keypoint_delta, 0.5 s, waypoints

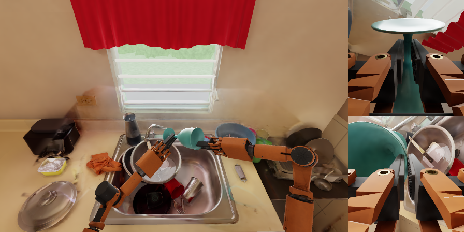R 111 486 474, -70 44 56, 53 85 0, 4. L -6 516 549, 63 -29 72, -50 -86 8, 9. Base. Camera 761, 0 59 81, 100 0 0

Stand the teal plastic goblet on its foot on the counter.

R500501500503504500499496501 L500499499469444504531554496
